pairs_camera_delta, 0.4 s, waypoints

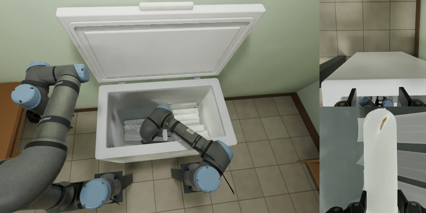R 44 247 1623, 53 27 80, -85 21 49, 45. L -473 81 784, -5 39 92, -10 -92 38, 64. Camera 1688, 5 -38 -92

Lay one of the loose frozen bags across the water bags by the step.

R: position x=+1 y=+1 z=+4 rotation rx=-0.1 ry=+0.0 rz=+0.0 grip=+10 | L: position x=+0 y=+0 z=+0 grip=-1
